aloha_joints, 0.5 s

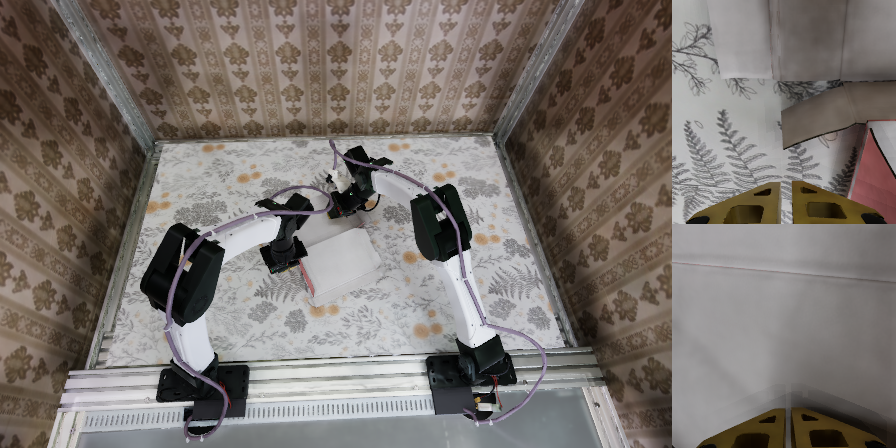R joints 25 141 112 -45 -32 2, 440 0 15, -2 57 -82, 45 -73 -52, 0. L joints -34 106 69 -53 0 -57, 271 123 38, 0 0 -100, 39 -92 0, 0. Camera -146 25 935, 52 -3 -86, -5 -100 1
[-0.594, 1.847, 1.207, -0.918, -0.005, -0.999, 0.00, 0.441, 2.461, 1.951, -0.779, -0.554, 0.043, 0.00]

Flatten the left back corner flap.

[-0.596, 1.864, 1.183, -0.889, -0.008, -0.989, 0.00, 0.449, 2.484, 1.909, -0.761, -0.495, 0.043, 0.00]
